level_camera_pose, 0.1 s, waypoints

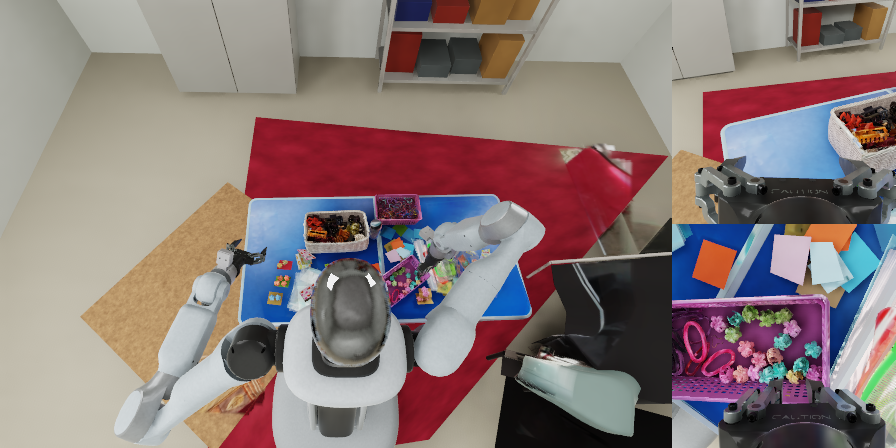R 376 1363 474, -10 98 -14, 81 16 56, 26. L -279 1190 535, 24 59 77, 95 1 -30, 101. Camera 1432, 2 89 46, 100 -2 0
R594841369490598486581516556026 L430797384524559577595501470101

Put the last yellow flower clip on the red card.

R595843368491598485581516556027
